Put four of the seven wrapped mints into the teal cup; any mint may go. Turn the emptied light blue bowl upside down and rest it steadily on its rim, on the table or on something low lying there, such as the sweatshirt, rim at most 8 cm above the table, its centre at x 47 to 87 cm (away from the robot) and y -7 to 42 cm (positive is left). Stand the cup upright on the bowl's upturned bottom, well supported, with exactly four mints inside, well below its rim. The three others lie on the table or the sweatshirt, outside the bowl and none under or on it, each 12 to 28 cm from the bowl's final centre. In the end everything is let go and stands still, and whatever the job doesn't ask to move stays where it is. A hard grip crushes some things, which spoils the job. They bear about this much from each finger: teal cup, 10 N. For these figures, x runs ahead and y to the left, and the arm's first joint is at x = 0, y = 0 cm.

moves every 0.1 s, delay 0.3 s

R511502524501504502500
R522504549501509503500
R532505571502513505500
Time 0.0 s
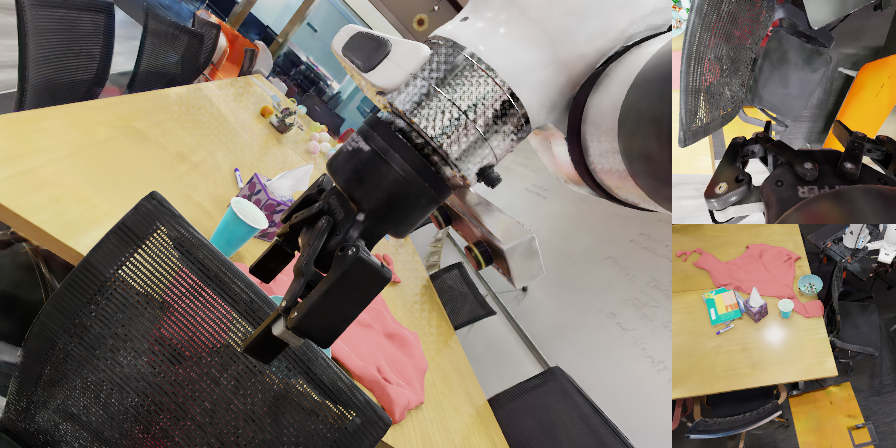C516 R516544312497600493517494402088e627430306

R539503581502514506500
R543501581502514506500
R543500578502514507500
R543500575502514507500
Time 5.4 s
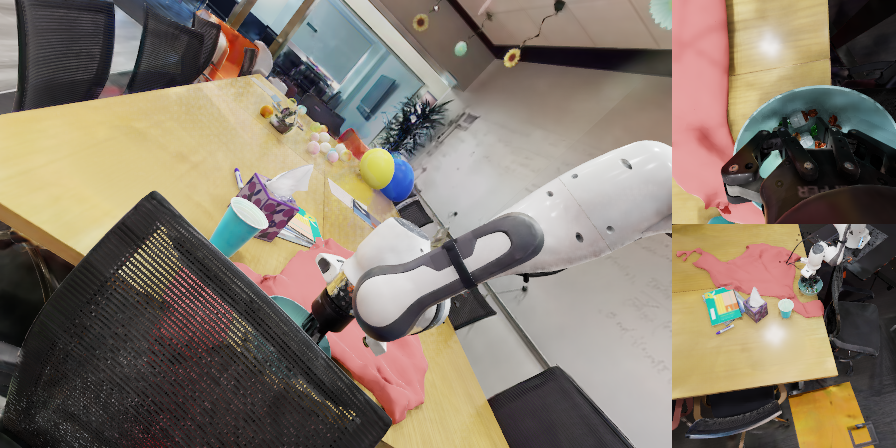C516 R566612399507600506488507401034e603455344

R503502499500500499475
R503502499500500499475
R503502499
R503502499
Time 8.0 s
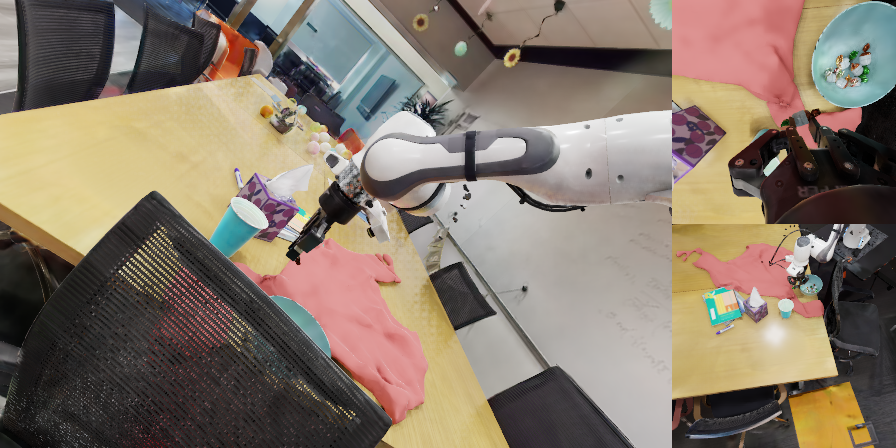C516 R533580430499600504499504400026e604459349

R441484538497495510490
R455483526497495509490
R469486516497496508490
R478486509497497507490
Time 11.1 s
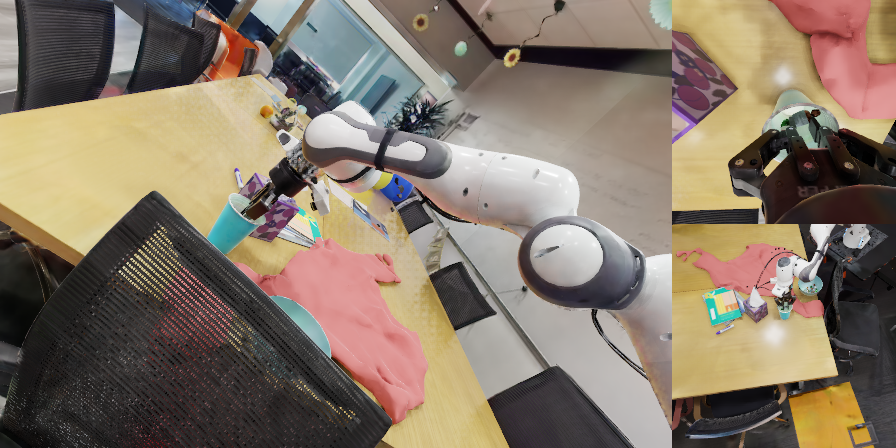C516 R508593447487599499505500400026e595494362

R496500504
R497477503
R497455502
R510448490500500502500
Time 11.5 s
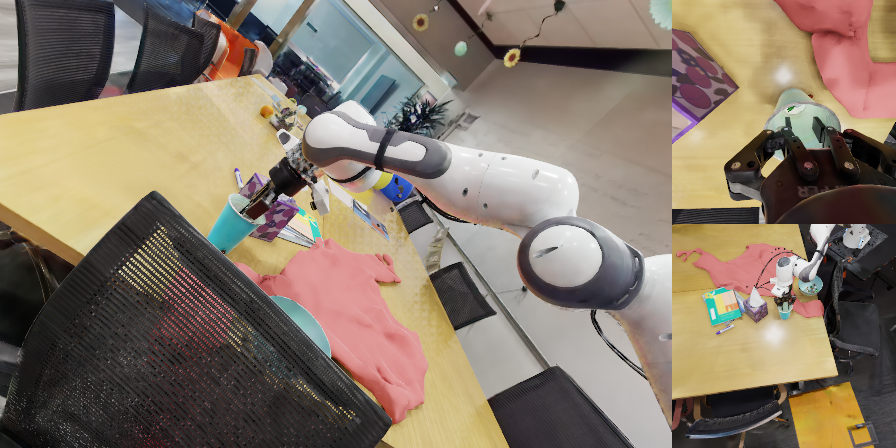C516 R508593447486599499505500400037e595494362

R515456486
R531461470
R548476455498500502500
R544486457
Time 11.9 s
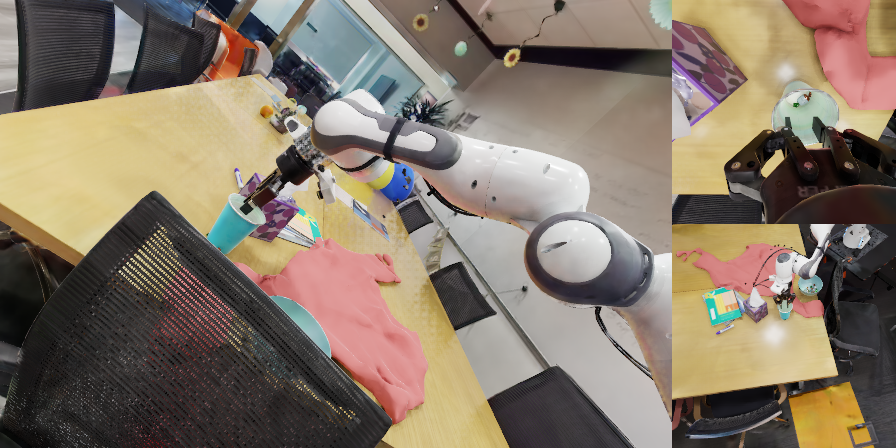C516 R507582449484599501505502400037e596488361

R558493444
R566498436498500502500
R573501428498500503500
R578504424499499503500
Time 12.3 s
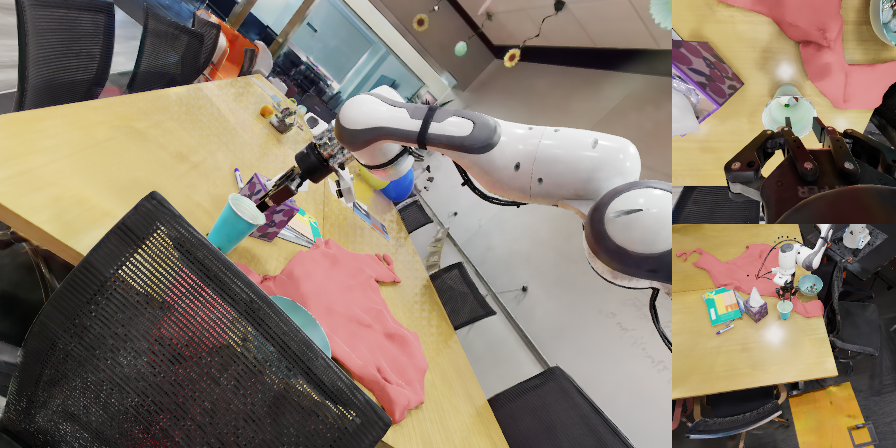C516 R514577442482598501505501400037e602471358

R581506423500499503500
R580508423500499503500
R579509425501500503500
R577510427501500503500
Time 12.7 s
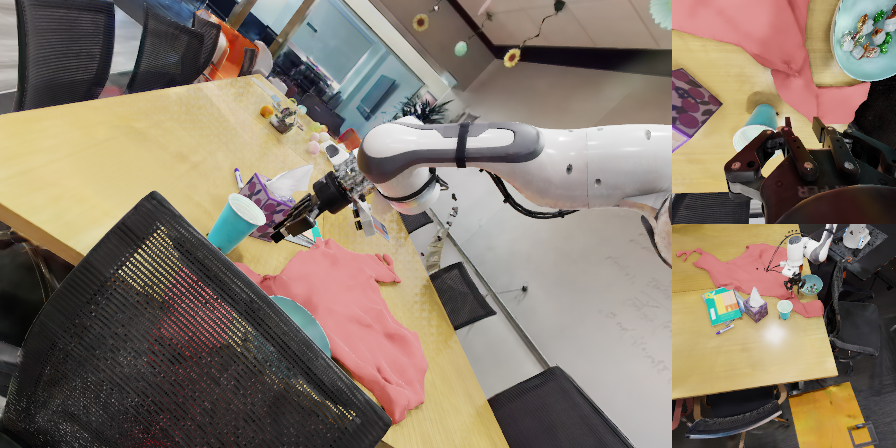C516 R530581426479598499504500400037e611456352

R576510430502500503500
R558504448
R540498467
R523493482
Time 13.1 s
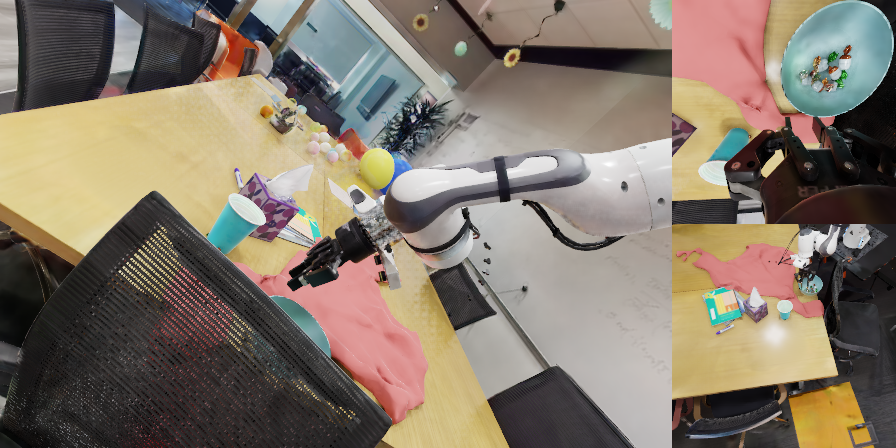C516 R548586406475597497504498400037e619445346

R513491490
R509493493
R509494494
R509496494
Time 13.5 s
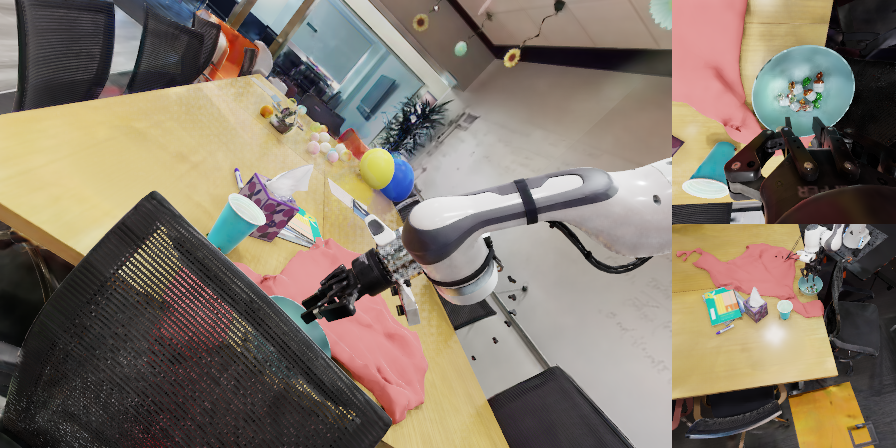C516 R556587399474597498504499400037e624441342

R506496496
R503498498
hold
hold
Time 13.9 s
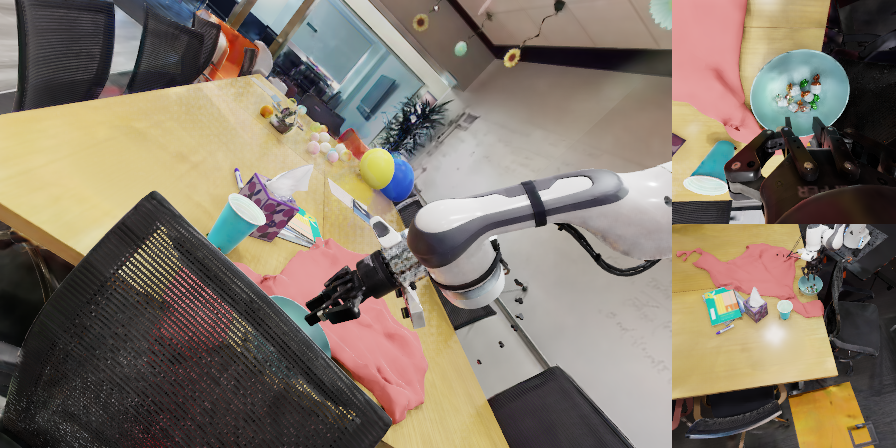C516 R558586398474597499504500400037e625440340

R499501501
R499501501
R499501501
R499501501
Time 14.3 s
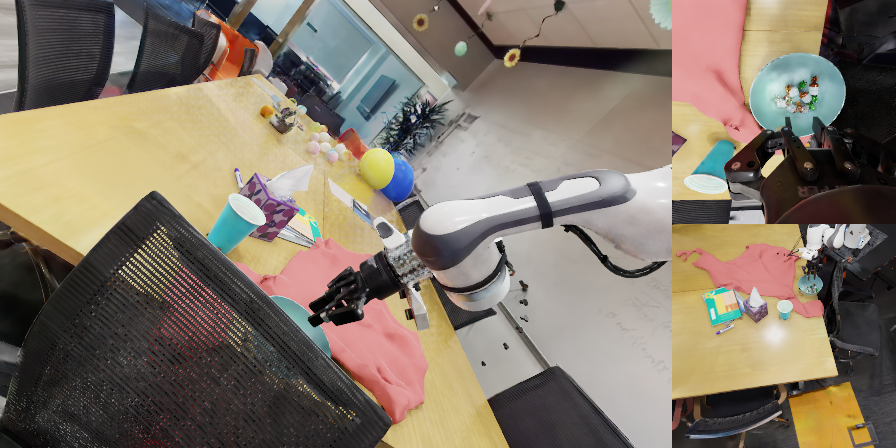C516 R558585398474597500504501400037e624440340

R498501501
R498501501
R498501501
R498501501
R499513501501495493500
R500524501502490485500
R501535501502486478500
R499542502503485475500
R499550504502490481500
R499555507502495488500
R502554509501499493500
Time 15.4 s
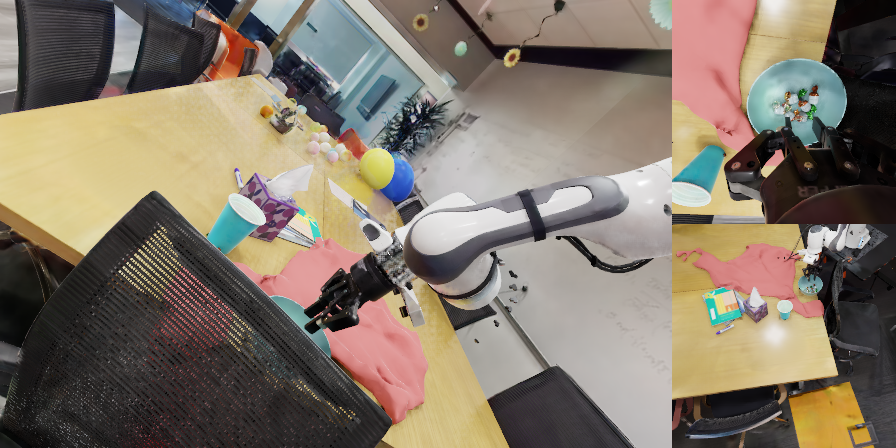C516 R559592396489599499518501402037e619443341

R503549511501501495500
R502539511502501496500
R499530510502501497500
R498519509502501498500
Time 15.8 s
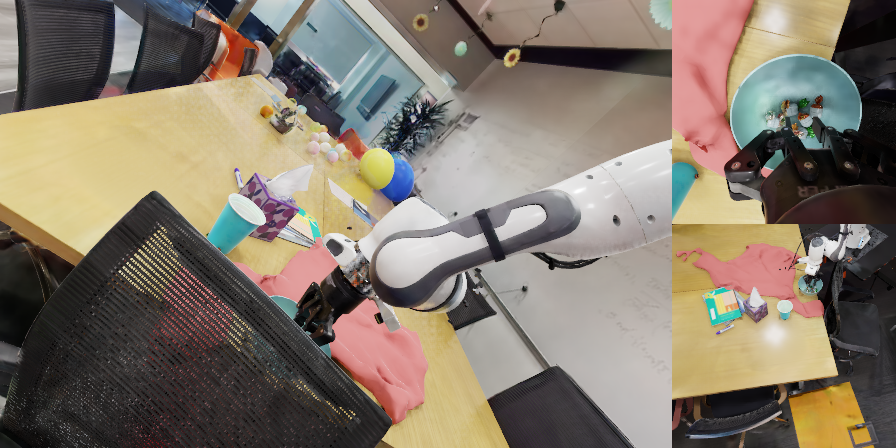C516 R559604395497600499523499403037e611449344

R498512508502501498500
R500510505502501498500
R501509504502501498500
R501508504502501498500
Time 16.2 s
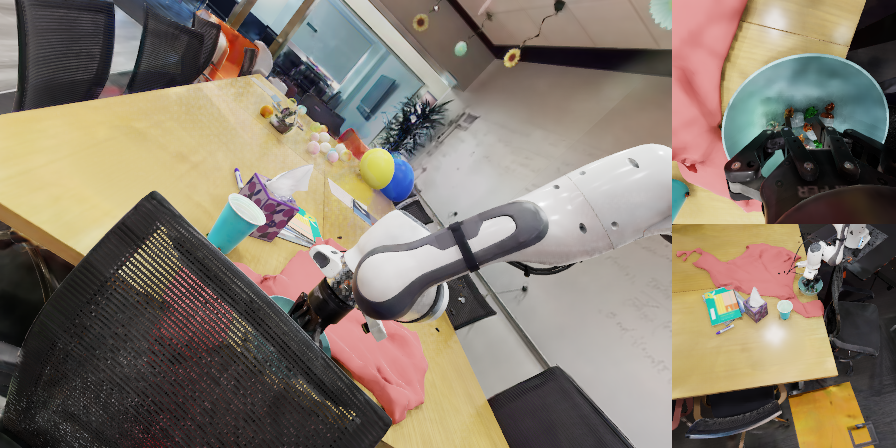C516 R559611397498600499523499403037e607454348

R501507504502501498500
R500505504502501498464
R500503504501501498464
R499501502500500499467
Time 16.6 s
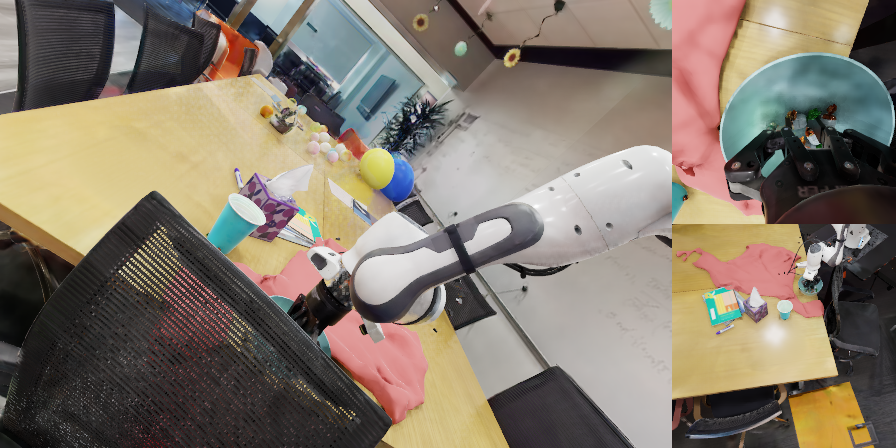C516 R559612397499600499523500403037e607455348

R501502500500500499476
R501502500500500499476
R502502500500500499476
R501502500
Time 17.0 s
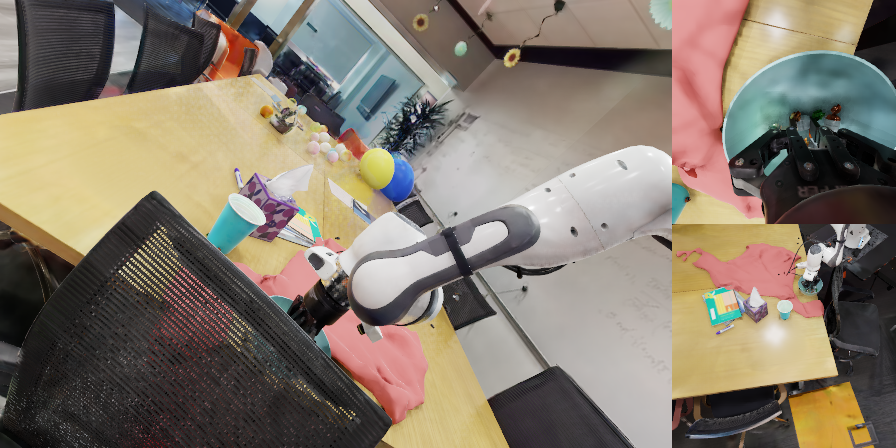C516 R558613398499600501523501403025e606456348

R501502500
R501502500
R501502500
R501502500
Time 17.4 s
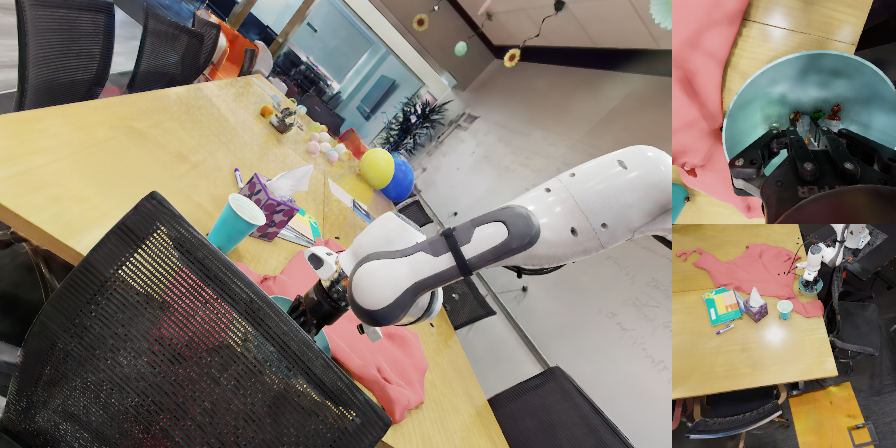C516 R558613398500600501523501403025e606456348

R501502500
R501502500
R501502500
R501502500
R501483500
R501465500
R499441501
R497419502500501501490
R481412514499503503490
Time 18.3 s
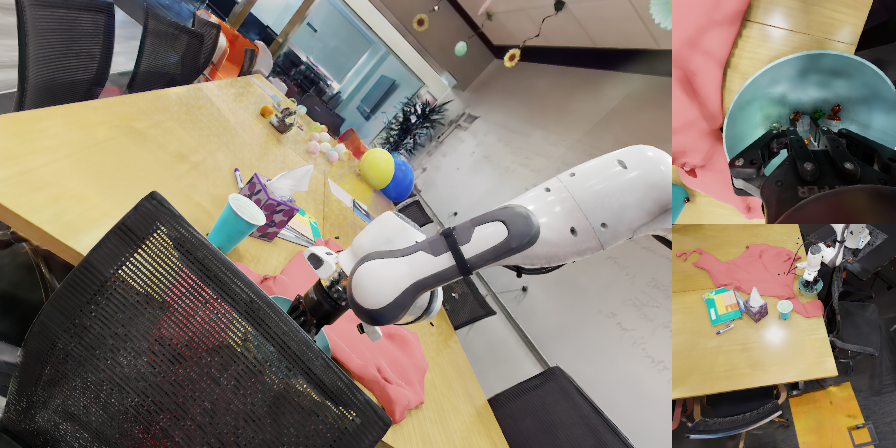C516 R559612399500600501523500403025e607454347

R469413525499505505490
R456424536499506506490
R448436542498507508490
R441452546496508508490
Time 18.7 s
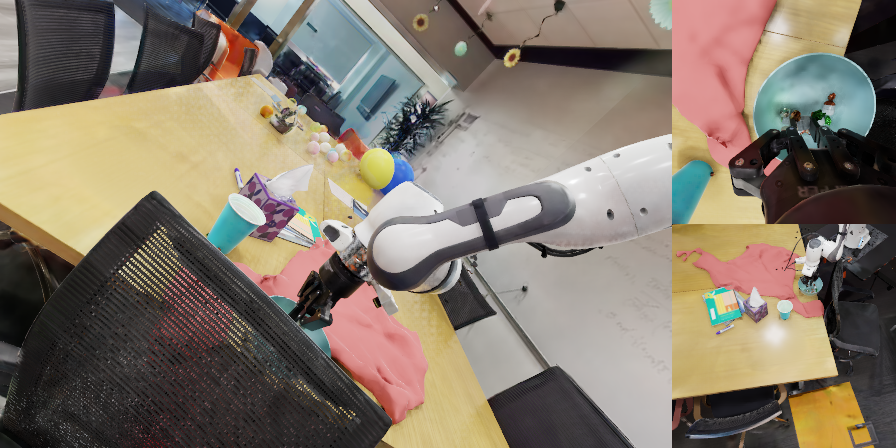C516 R554593404500600501521501402025e611448343

R435463549496508509490
R429479553495507509490
R425490556495507509490
R424500557495506508490
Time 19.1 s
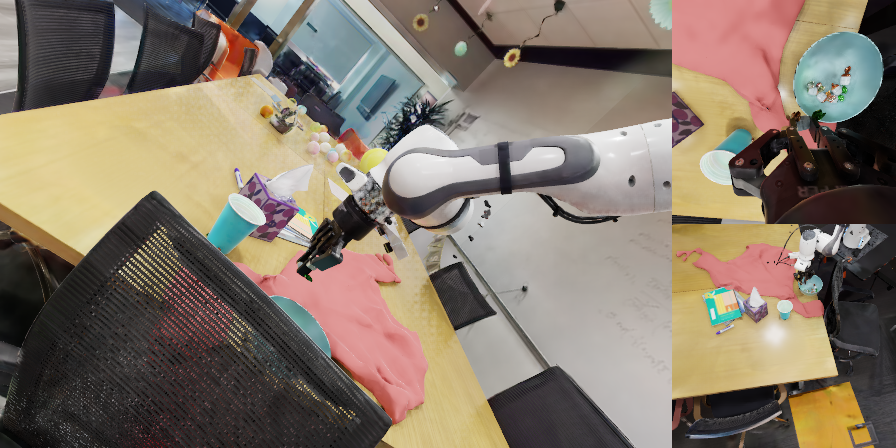C516 R540576419495600503514503401025e611449344

R424506557496506508490
R429514552496504507490
R433519548496503507490
R447510537497502507490
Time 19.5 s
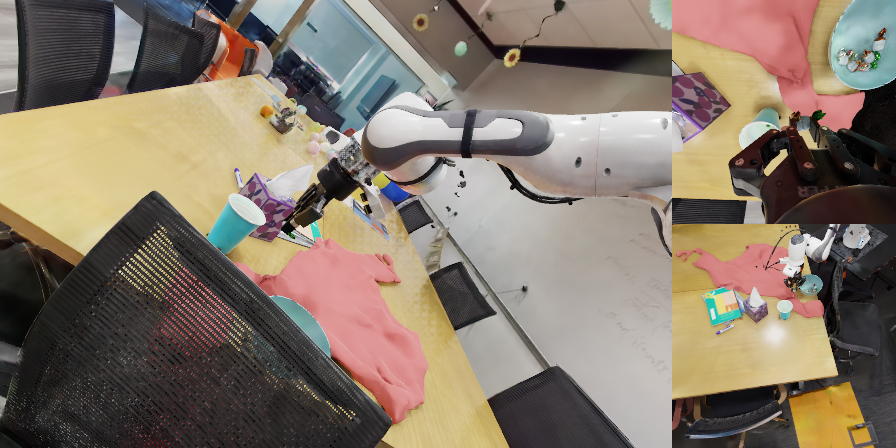C516 R523574436491600502508503400025e604463353

R455492532500501509490
R500500500500500500490
R500500500
R502499497
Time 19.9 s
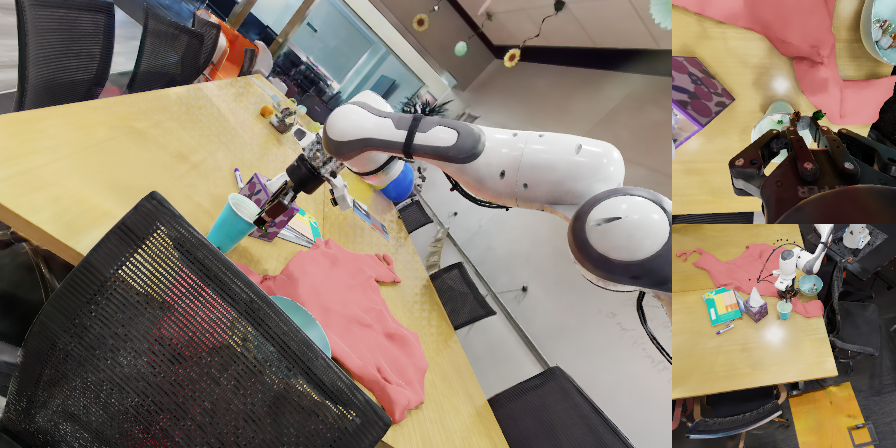C516 R516584442493600499505499400025e598480360

R502499497
R501499497
R501499497
R500499497
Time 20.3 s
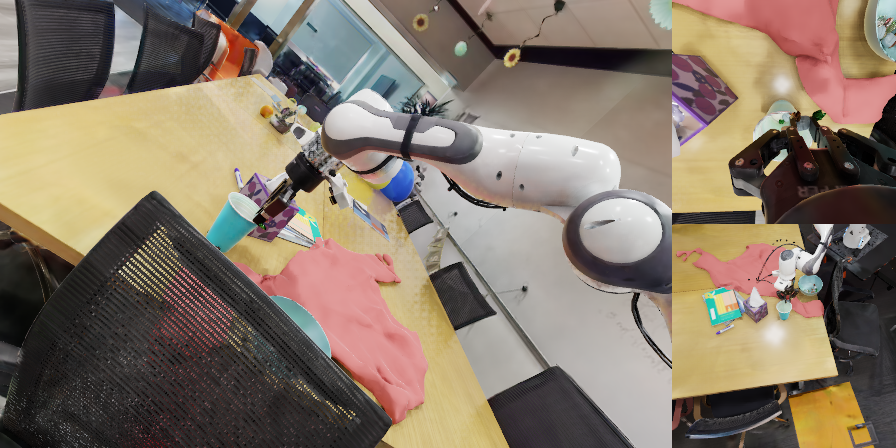C516 R515584443493600499505499400025e597481360

R499489498500500501490
R498479499
R490477504499500505490
R481475509499500509490
R473476513499500512490
R466480515498501515490
R471485511497500514490
R477488508498499511490
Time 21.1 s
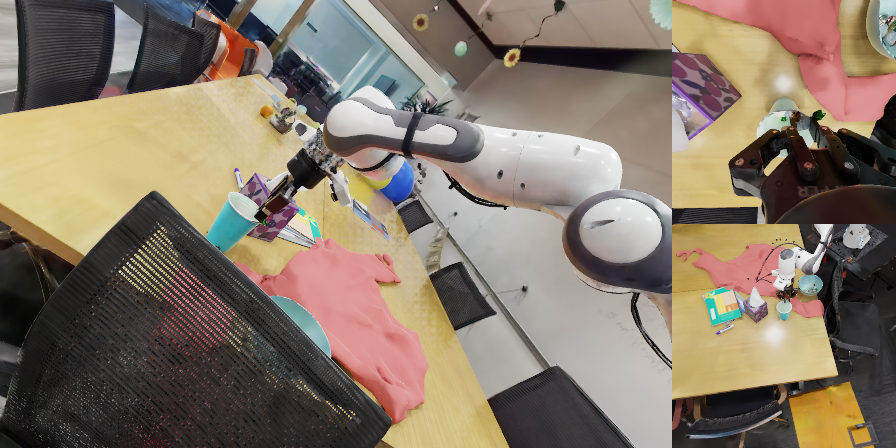C516 R513581445491600501505501400025e597482360

R483489505498499509490
R485488503498498508490
R486486501498498508490
R487486501498498507490
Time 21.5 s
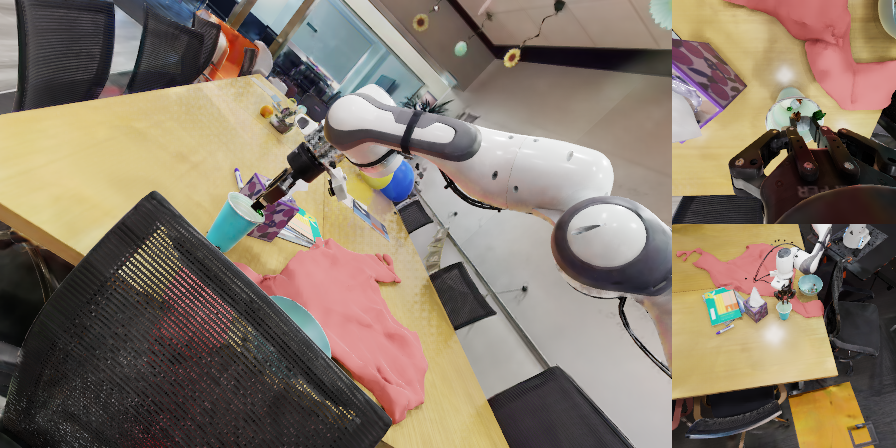C516 R510581448486599500503501400025e598485362

R490487501499498506490
R494492501500498504490
R497496499
R500499498
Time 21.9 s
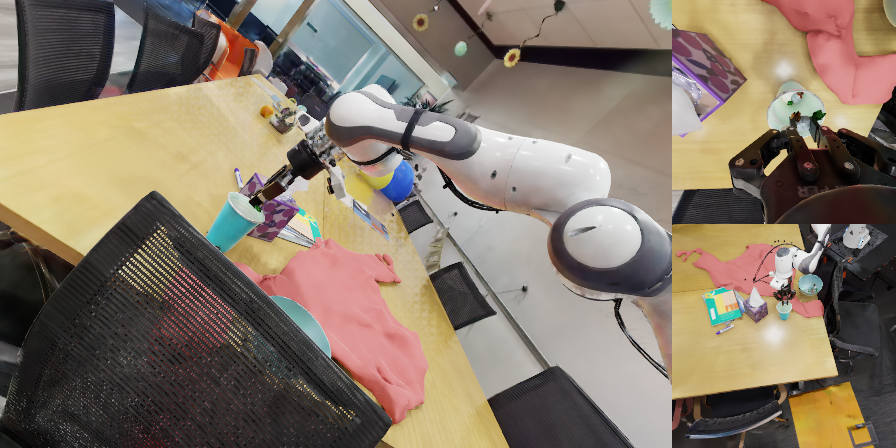C516 R507579448481598499503500400025e598486362

R501500497
R502500498
R502500498
R502500498
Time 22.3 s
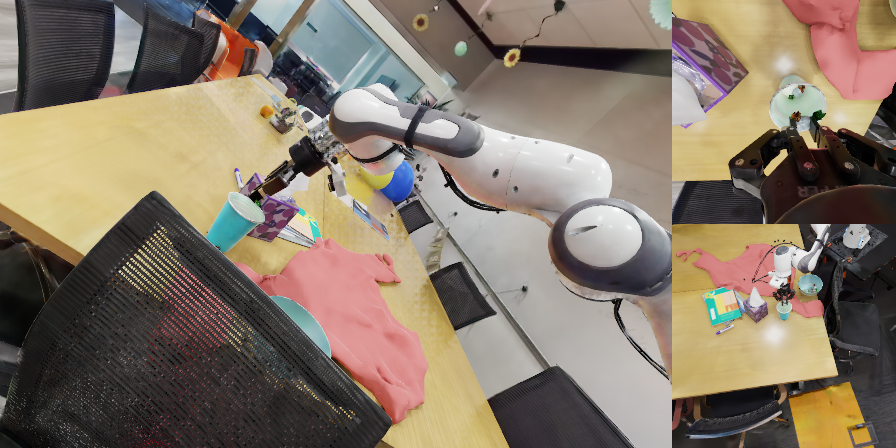C516 R506578449478598499505500400025e598486363

R502500498
R502500498
R502499498
R502498498
R502498499
R501498499
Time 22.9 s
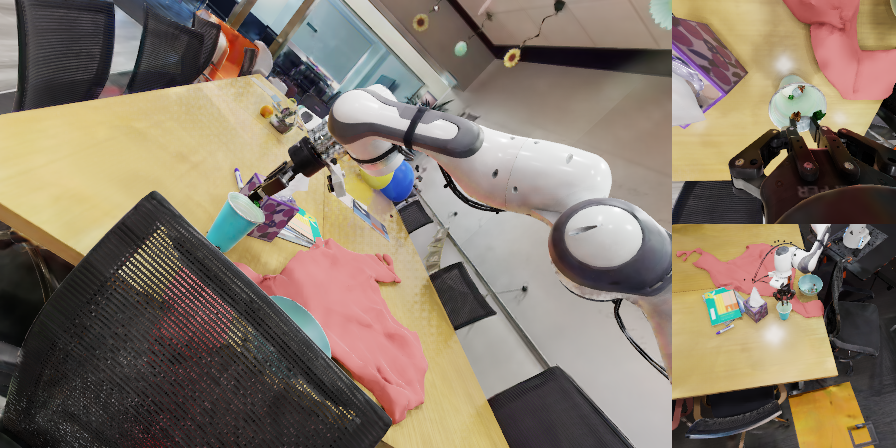C516 R506578448478598499505500400025e598485363

hold
hold
hold
hold
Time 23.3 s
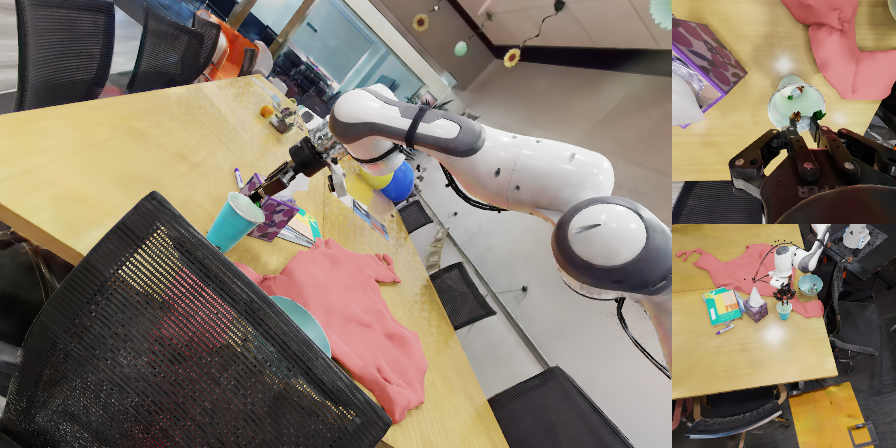C516 R506577448479598499505500400025e598485362

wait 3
R498519502
R496537503
R495546504
R495549505
R494538506
R493525508
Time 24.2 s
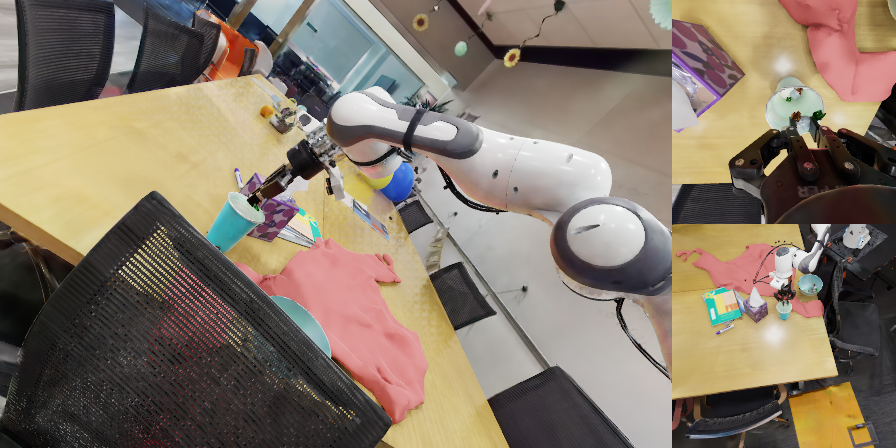C516 R506583447479598498505499400025e598487363

R493512509
R493505509
R494504509501500501514
R494505508501500500511
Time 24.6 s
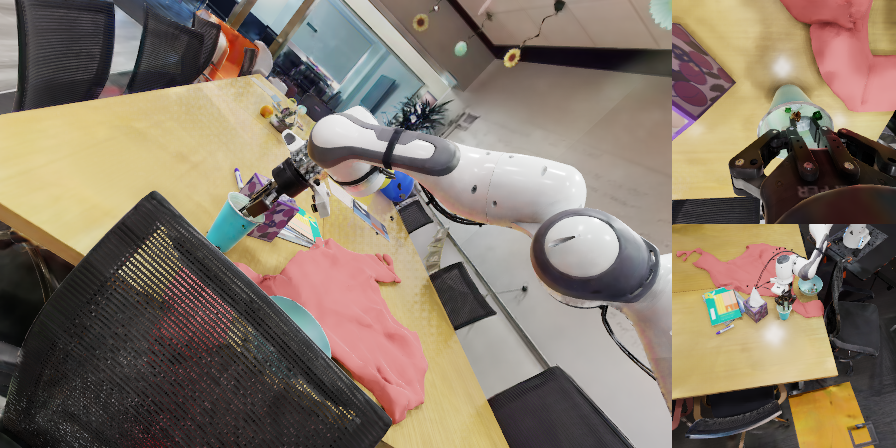C516 R507592446480598498504499400025e597491363

R495506507501500500511
R495503506
R496477506
R496452506
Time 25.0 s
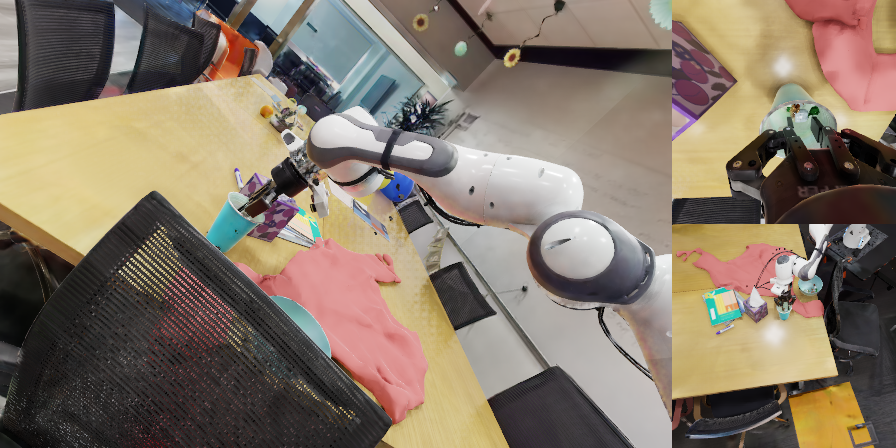C516 R506593447479598498504499400036e597492364

R510447494501501500500
R515456489
R533464473499502499500
R549478459498504499500
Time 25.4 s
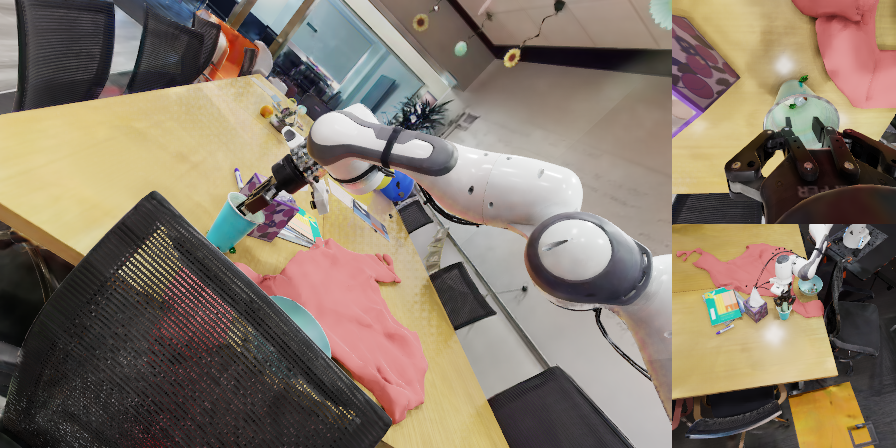C516 R504587449478597500504501400036e597490363

R562487446498506500500
R571492435498506501500
R577496426497506501500
R584506416496505500500
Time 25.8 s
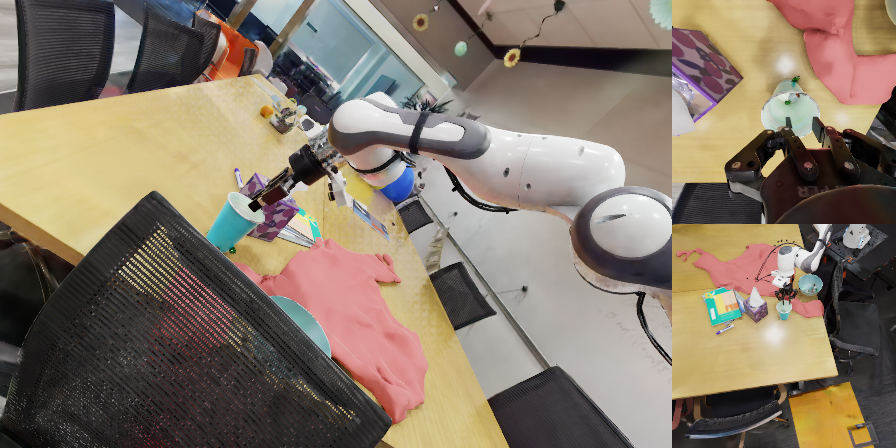C516 R511580443478597502502502400036e602474359

R587514412496505500500
R584514415498505500500
R579509421499505501500
R575505426500505502500
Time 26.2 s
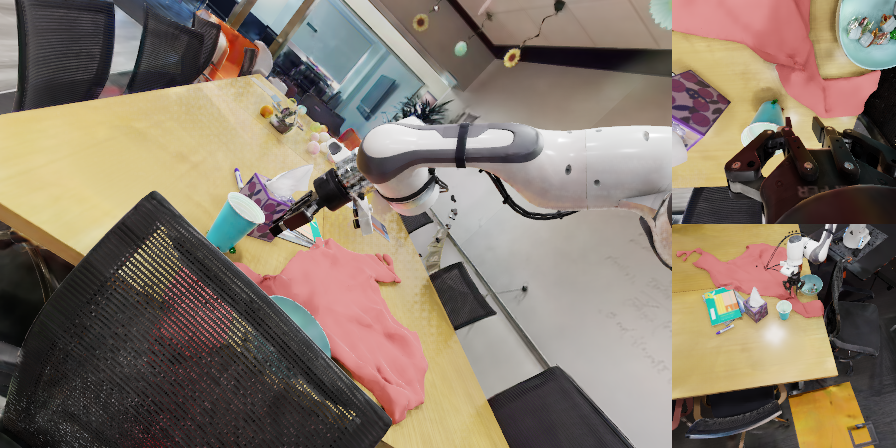C516 R530581427476597502495500400036e611456352

R572503430501505503500
R552497450501504502500
R532493470
R513488487
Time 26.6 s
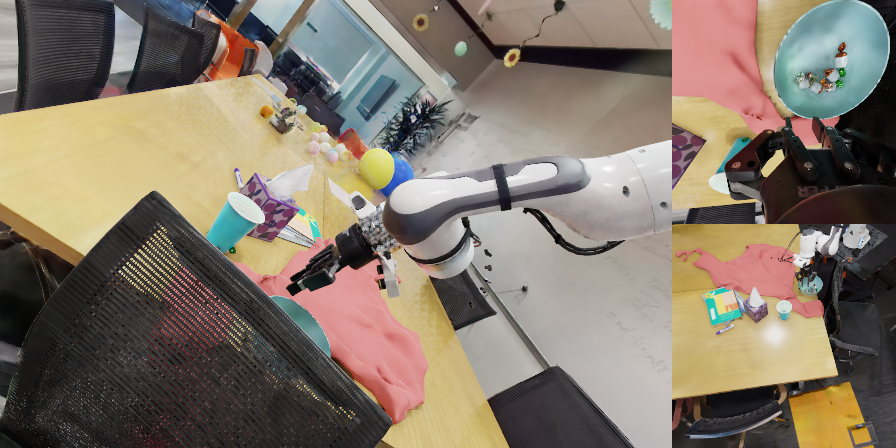C516 R550588405475597501489498401036e619445345

R502488495
R498490498
R497492499
R498493500
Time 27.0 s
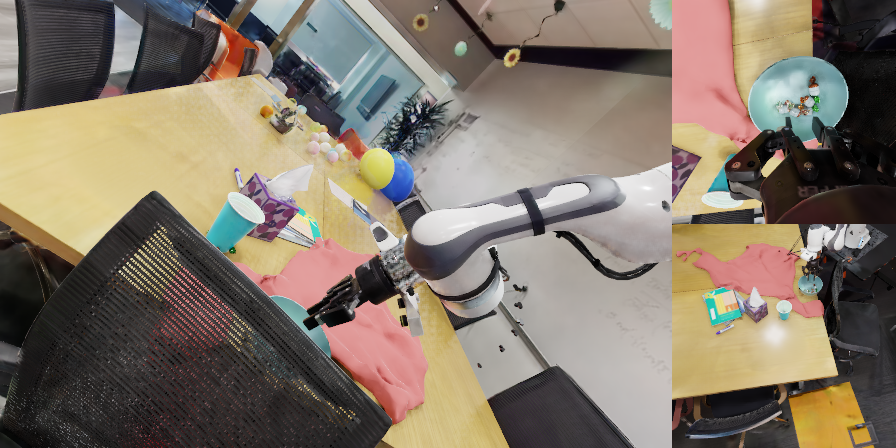C516 R559588398476597502487499401036e624440340

R499495500
R500497500
hold
hold
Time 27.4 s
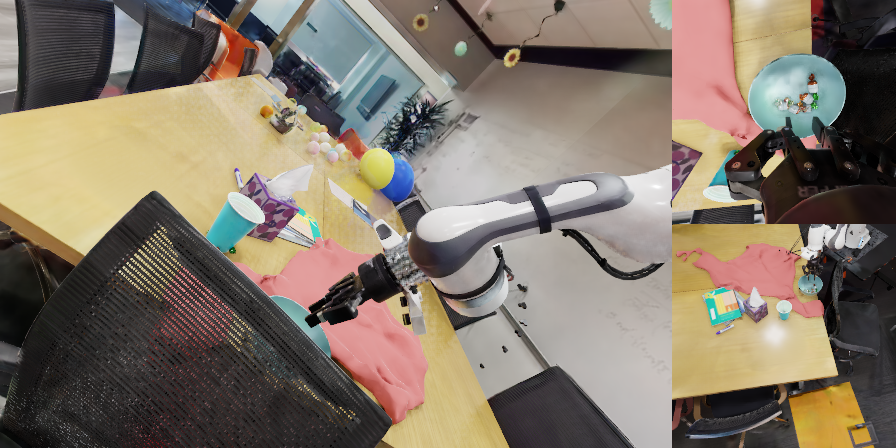C516 R558586398475597503487500401036e625439339

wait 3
R497512496494509494509
R495523492489518488509
R492534489484526482518
R488540490481530479512
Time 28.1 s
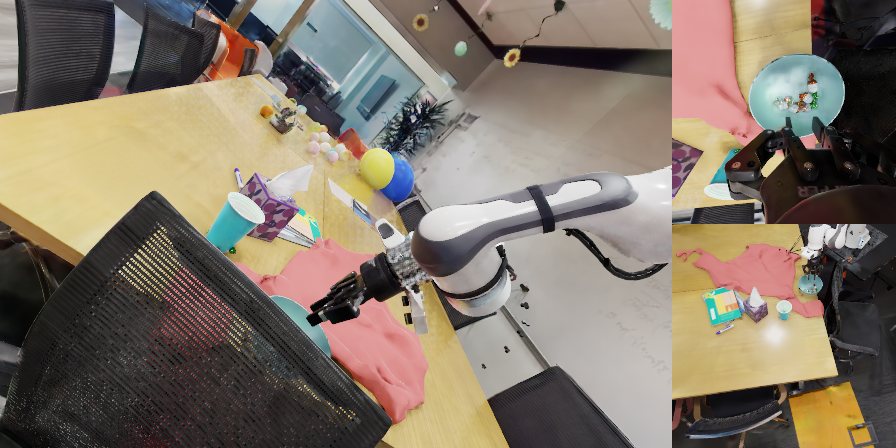C516 R558586397475597503486499401038e623440339

R489550496486522483510
R492558503492514488500
R496559507497507492500
R499555507499504494500
